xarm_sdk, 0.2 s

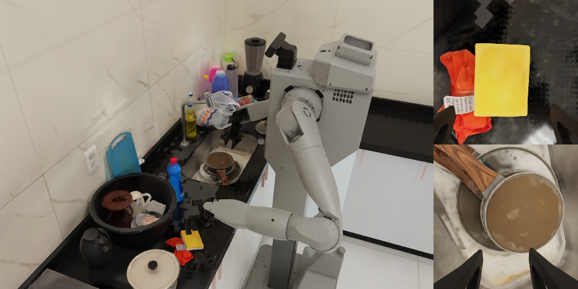R 433 -265 231, 24 11 -96, 93 -31 20, 45. L 317 439 269, 39 -17 -90, -72 -67 -19, 89. Camera -195 1475 1504, 31 -76 -56, -93 -38 0
right.set_servo_cartesian([433.1, -265.1, 231.2, 168.2, -10.1, 73.6])
right.set_gripper_position(422)
left.set_servo_cartesian([317.2, 439.1, 268.6, -168.2, -22.7, -51.7])
left.set_gripper_position(840)

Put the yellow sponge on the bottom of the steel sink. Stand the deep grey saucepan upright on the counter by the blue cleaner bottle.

right.set_servo_cartesian([436.5, -268.7, 227.2, 169.8, -6.0, 77.8])
right.set_gripper_position(427)
left.set_servo_cartesian([317.5, 436.0, 268.6, -168.1, -23.6, -52.2])
left.set_gripper_position(839)
